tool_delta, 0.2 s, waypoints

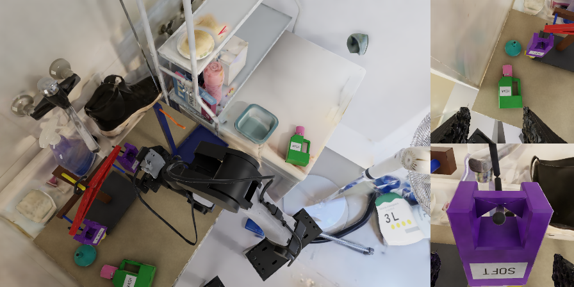R -228 777 267, -86 24 45, 46 0 89, 86. L -206 534 -89, -60 78 17, 27 0 96, 42. Camera 987, 0 92 39, 100 0 0

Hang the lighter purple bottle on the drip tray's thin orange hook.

R493501500499497501501 L500500500500500500501
